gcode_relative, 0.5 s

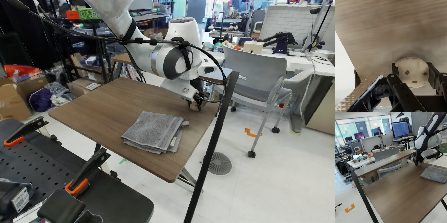R 778 -165 18, 28 -6 -96, 17 98 -1, 44. Camera 229 -383 393, 69 45 -57, 53 -85 -2

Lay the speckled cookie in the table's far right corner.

G91 G1 X0.1 Y-0.2 Z-0.3 A-0.2 B0.1 C0.2 S75.2
